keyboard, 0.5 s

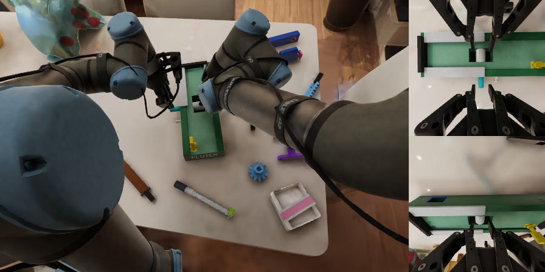R -64 684 504, -47 88 -5, 10 -1 -99, 39. L -172 679 493, 16 99 1, 11 0 -99, 36. Camera 758, -7 88 46, 100 8 0

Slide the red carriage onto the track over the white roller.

R> x1 L> f1
